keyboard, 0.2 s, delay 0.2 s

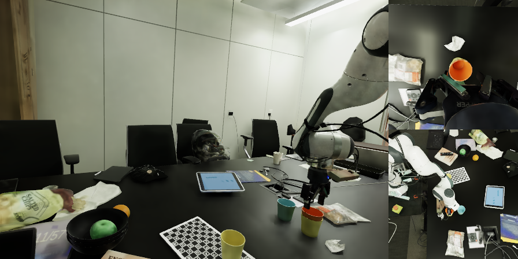R 518 389 731, 0 100 -1, -90 0 -43, 88. Camera 511, 1 13 99, 100 -6 0

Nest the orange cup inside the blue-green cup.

> f9
